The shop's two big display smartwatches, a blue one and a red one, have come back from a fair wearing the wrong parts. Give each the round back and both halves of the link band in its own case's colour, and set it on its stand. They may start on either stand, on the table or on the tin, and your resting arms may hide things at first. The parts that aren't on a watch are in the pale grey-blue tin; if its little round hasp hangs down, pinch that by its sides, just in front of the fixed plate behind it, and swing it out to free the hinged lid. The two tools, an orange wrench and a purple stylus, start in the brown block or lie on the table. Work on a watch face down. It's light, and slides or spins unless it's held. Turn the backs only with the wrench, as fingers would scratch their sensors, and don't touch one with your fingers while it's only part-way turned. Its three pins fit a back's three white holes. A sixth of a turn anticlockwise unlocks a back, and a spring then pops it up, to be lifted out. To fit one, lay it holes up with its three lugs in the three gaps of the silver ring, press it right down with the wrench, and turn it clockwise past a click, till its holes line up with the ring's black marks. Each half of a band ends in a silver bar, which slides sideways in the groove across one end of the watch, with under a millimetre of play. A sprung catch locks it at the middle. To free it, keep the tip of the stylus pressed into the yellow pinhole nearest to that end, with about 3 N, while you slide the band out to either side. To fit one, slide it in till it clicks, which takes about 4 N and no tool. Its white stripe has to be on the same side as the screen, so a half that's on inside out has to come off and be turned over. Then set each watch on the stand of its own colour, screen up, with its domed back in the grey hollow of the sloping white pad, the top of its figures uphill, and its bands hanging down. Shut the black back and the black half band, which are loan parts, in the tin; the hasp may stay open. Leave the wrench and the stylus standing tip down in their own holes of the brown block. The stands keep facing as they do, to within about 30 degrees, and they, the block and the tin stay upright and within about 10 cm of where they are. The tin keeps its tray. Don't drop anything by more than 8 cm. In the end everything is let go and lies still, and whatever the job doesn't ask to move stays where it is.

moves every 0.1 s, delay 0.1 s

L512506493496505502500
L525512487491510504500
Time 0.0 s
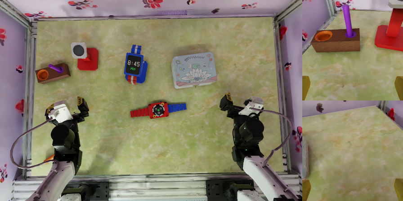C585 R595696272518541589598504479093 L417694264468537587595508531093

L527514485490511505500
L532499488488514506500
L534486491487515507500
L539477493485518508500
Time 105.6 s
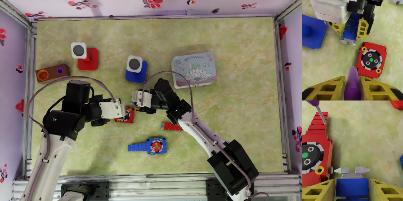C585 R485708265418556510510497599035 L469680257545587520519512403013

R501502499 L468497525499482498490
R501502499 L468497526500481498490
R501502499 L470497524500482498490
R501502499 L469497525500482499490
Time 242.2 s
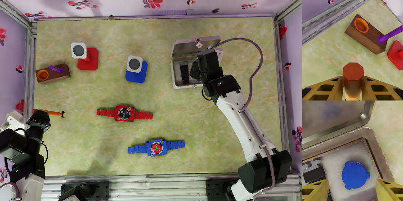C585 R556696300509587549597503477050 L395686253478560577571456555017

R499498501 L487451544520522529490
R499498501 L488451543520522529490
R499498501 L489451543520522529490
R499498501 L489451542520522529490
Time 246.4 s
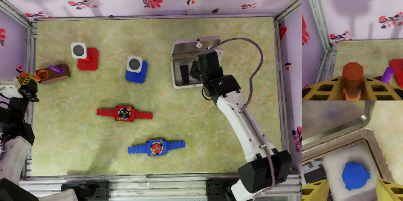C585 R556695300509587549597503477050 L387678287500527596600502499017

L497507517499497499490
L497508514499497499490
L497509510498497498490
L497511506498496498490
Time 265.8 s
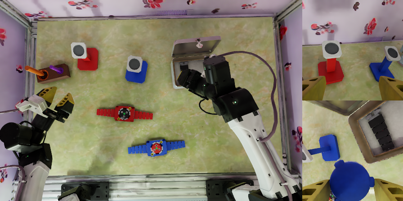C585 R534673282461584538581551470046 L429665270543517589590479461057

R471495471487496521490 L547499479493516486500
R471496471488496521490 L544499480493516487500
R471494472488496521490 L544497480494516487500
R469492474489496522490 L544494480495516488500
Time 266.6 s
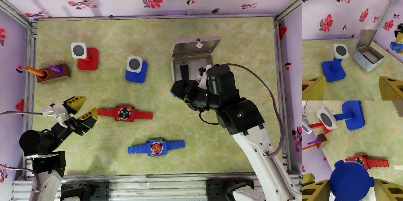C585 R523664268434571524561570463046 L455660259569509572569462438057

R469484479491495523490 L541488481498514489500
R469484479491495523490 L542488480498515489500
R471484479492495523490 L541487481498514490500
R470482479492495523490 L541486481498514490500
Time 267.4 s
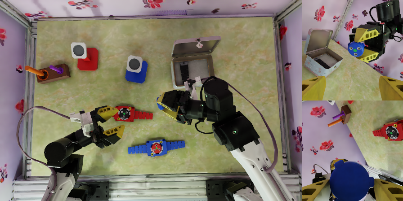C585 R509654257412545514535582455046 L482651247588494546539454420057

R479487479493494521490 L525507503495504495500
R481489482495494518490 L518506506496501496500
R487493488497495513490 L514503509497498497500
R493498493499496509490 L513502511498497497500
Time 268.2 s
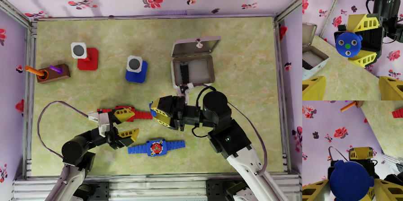C585 R504650252405528510520585451046 L493653245592491539529450419057

R500509494499497503490 L511498515499497498500
R499507495499497503490 L508498514499497499500
R499506495499496503490 L506497512499497499500
R498505495499496503490 L504497512499497499500
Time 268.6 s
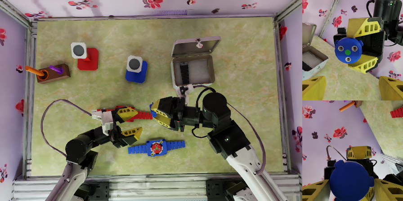C585 R504651252405528510520585451046 L495653246592491539529449419057

R498505495499496503490 L504498511499497499500
R498505496499497503490 L504498511499497499500
R498505496499497503490 L504498511499497499500
R499505496498497503490 L503499509498498499500
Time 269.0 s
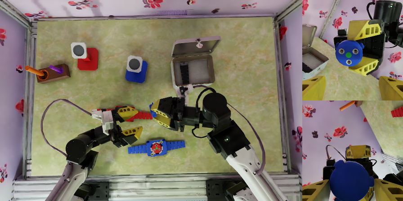C585 R504651251404527509519585451046 L496652247591490540530450419057

R499503498499498502490 L501502506
R499503499 L500502503
R500503501 L500501501
R500504501
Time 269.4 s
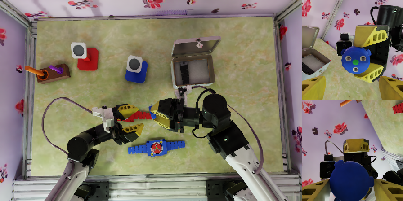C585 R504651250403525507518586451046 L496653249590490541531449420057

R500504502
R500504502
R500504502
R500504501
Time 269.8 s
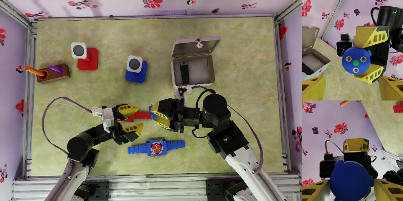C585 R504651250403524507518586451046 L496652249590490542531448420057

R500504502
R500504501
R500504501 L504500501
R500504501 L508499502
R500504501 L511499504500501500500
R500504501 L512500505499501500500
R500503501 L511501506
R500502501 L510500506499501500500
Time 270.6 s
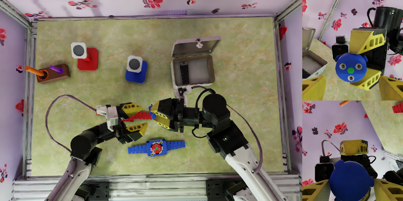C585 R504652250403525507518585451046 L500651250591489539528449419057

L506501505
L506503505
L506503503
L508502503499501500500
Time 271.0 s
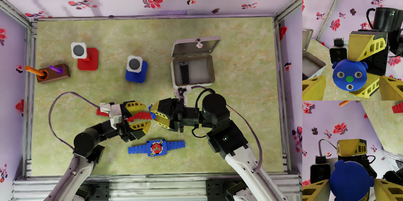C585 R504652250403525507518585451046 L502650251592488538527449418057

L507503505
L506503505
L506502504499501500500
L504501503
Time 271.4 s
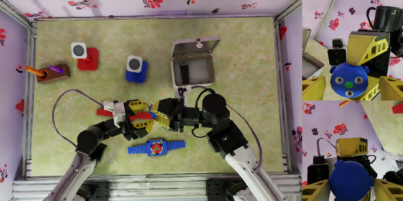C585 R504652250403525507518585451046 L504650252592488537526449418057

L502502503
L501503500
hold
hold
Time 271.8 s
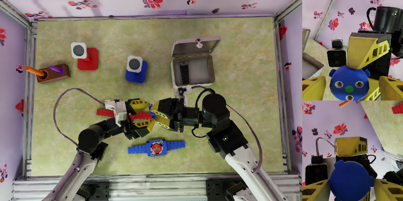C585 R504652250403525507518585451046 L505650252593488536526449418057

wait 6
L498503502500499500500
L497505504499498501500
L497505504
L497503503
L497503503
L497503502
L497503502
L497503502499499500470
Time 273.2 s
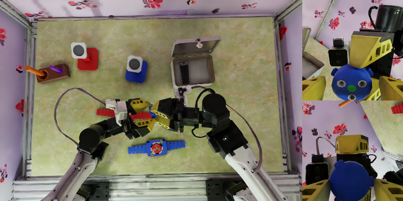C585 R504652250403525507518585451046 L505651253592489537526448419057

L498503501499500500470
L499502500500500500482
R500498498 L499501499500500500484
R500498498 L499501499500500500484
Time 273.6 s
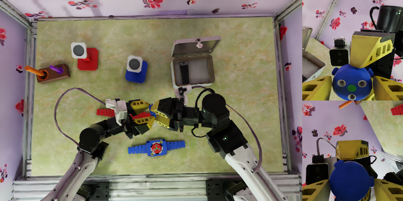C585 R504653251404526508518585450046 L505652253592489537527447419044

R500498498 L499501499500500500484
R500498498
R500498498
R500498498
R500498498
R500498498
R500498498
R500498499
R500498499
R500498499
R500498499
R500498499
R500498499
R500498499
R500498499
R500498500
hold
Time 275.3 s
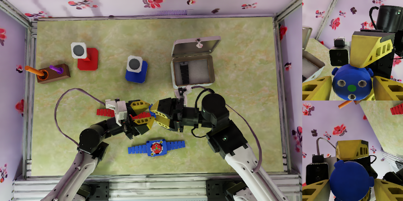C585 R504653250404526508519585450046 L505652253592489537526448419044

hold
L500500500500500501514
L500500500500500501509
L500500500500500501506
R500500503 L502498499
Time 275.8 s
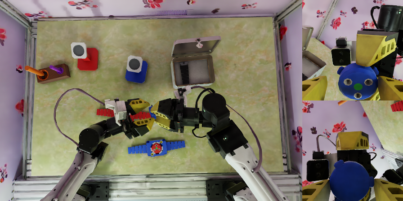C585 R504652250403525505519585450046 L505652253592489538527448419053

R500500503 L502498500
R500500503 L502498500
R500500503 L502498500
R500500503 L503500498499501500500
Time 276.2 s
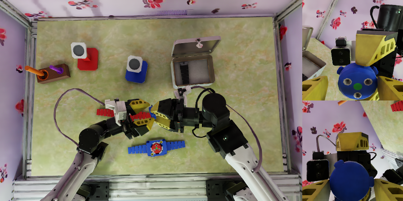C585 R504653250403525505519585450046 L505652253592490538527448419052

R500500503 L504501495
L503500496
L502499497
L502499497
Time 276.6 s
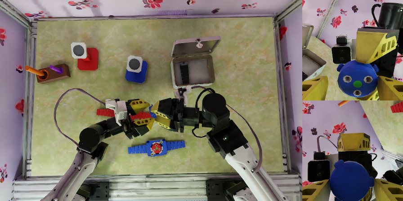C585 R504653250403525506519585450046 L505653253592491538527447420052

L502498497
L502498497
L501497497
L500497498
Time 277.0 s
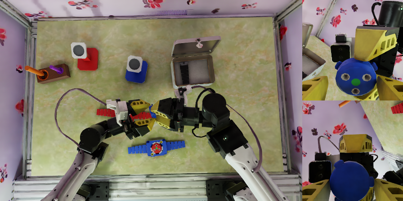C585 R504653250403525507518585451046 L505654252592491537527447420052

L499496499
L499495500
L500495500
L500496499
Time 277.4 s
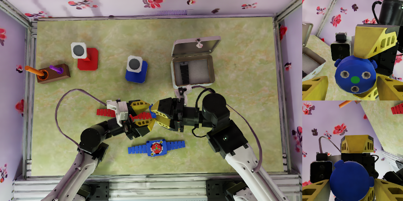C585 R504653250403525507518585451046 L505654252592491537527446420052

L500496499
L500496499
L500497500
L500498500
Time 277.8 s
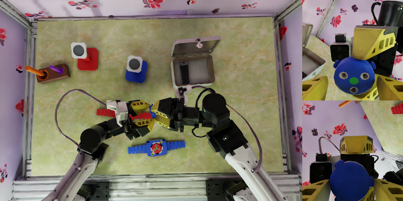C585 R504653251403525507518585451046 L505653252592491538527447420052

hold
hold
hold
hold
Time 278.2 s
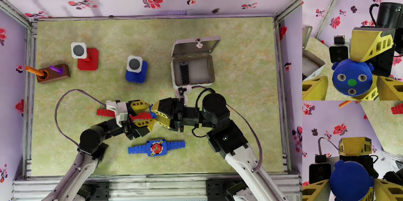C585 R504653251403525507518585451046 L505653252592490537527448419052

hold
L500501500499501500475
L500501500499501500475
L500501500500501500486
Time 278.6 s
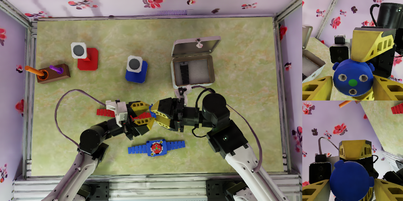C585 R504653250403525507518585451046 L505653252592490538527447419042

L500501500500501501486
L500501500500501501486
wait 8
R500500500500500500517
R500500500500500500517
R500500500500500500513
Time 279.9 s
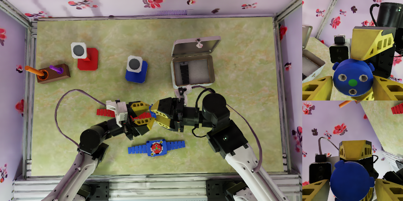C585 R504653250403525507518585451055 L505653252592490537527447419042

hold
L500498502
L500497502
L500497502
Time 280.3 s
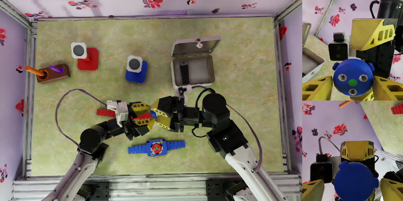C585 R504653251403525507518585451061 L506653252593491536526447420042

L499497502
R508499500500502500500 L499498502
R514498501500503500500
R519498501500504500500
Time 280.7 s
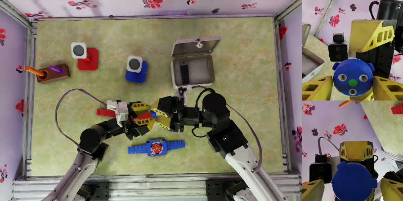C585 R504652251403525508518585451061 L506653252593491536526447419042

R517499499500504500500
R515502496499503500500
R513504496499503500500
R514505497499503499500
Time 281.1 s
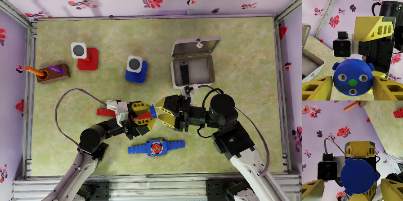C585 R508650252404524512515586452062 L506653252593490536526448419042

R514504498499503500500
R514503498499503500500
R514505496499503500500
R511504496
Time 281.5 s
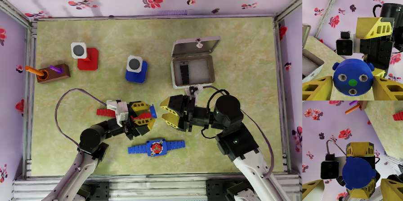C585 R511650253404524515514586451062 L506653252593490536526448419042

R508505496
R505504497
R504505496
R504505496
R504505496
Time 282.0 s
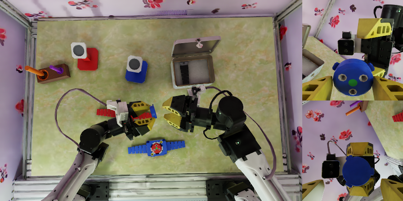C585 R513650253404524516513586451062 L506653252593490536526448419042

R504503497
R502500498
R501499499
hold
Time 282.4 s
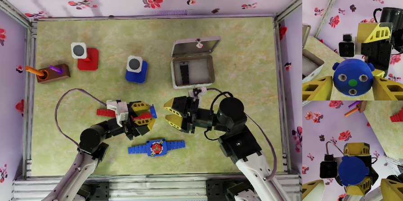C585 R514651252404524516513586450062 L506653252593490536526448419042

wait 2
R512499493 L493515500494496502490
R524498487 L486528501489491505490
R525497486 L485530501488491505490
R529495485 L484528496486489507490
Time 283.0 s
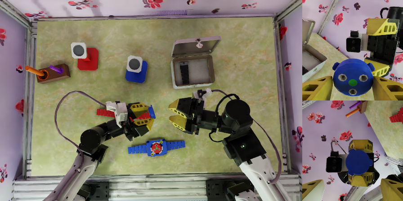C585 R518650251405523519511586451062 L504657251592494540530444423042

R531498484498496498500 L484525492485488508490
R524504486496496498500 L488519492488490507490
R512504492496496498500 L486522492486489507490
R501501498496495499500 L486529490483488509490
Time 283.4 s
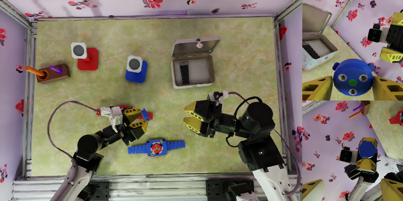C585 R528647250405522521510587452062 L499661249586504550541438434042

R498500500497496499500 L483535485479487511490
R497499502498496499500 L481534484478486511490
R497502502498497499500 L480535485477485511490
R497504502497497499500 L479540484474484511490
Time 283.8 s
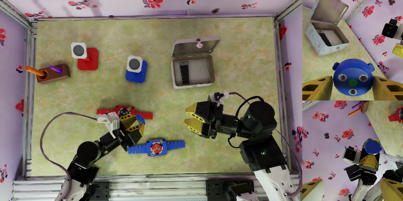C585 R529646249404522519511587452062 L494666245579518559554433449042

R498505502497498499500 L478541483473484512490
R498505503497498499500 L478540483473483512490
R498504502497498499500 L477538483474483512490
R499502501 L478533483475483511490
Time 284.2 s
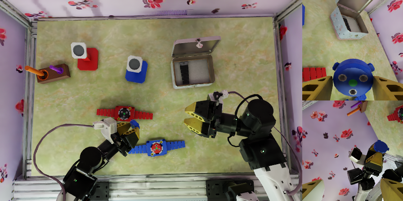C585 R528647249404523517512586451062 L489674240566539564567431473042

L478526485477482510490
L480519486478482509490
L481515487479482509490
L480515486479482509490
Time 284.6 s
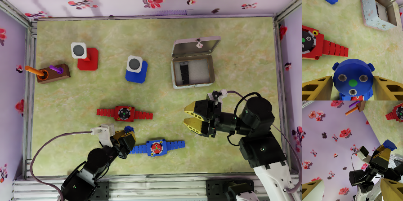C585 R528648249404524516513586450062 L483684234551560561577436499042

L480517485479482509490
L480519484479482510490
L480521483478482510490
L480522483478482511490
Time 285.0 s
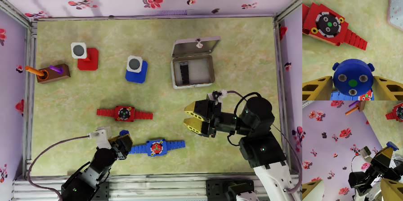C585 R528647249404524516513586450062 L478688230536575555580445522042

L480521483478481511490
L480521482478481511490
L479520482478481511490
L478520482478481511490
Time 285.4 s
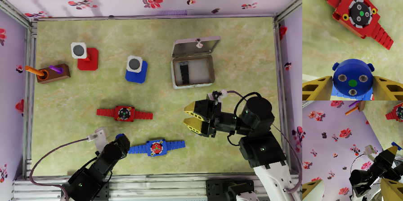C585 R528648249404524516513586450062 L473694225521588543579459545042

L483525486478484513490
L487529490478486514490
L491522493483490512490
L493519495487493510490
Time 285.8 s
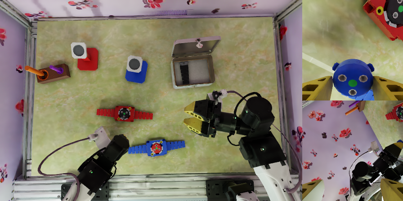C585 R528648249404524516513586450062 L471702223507596527576478561042

L494516496489496509490
L495518497489497510490
L494514496490497509490
L494511495492497508490
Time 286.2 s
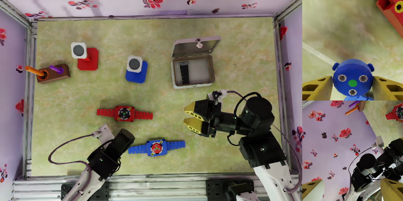C585 R528648249404524516513586450062 L471708223500598518576489564042

L493509495492497507490
L493511494492497507490
L492511494492497507490
L493511493492498507490
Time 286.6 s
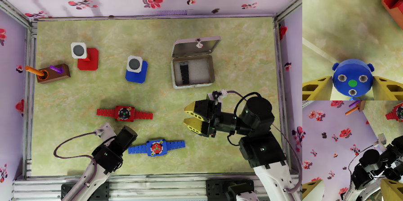C585 R528648249404524516513586450062 L471711223497599514576493565042

L493510494492498507490
L494508495493498507490
L494505495494498506490
L493503494495498505490
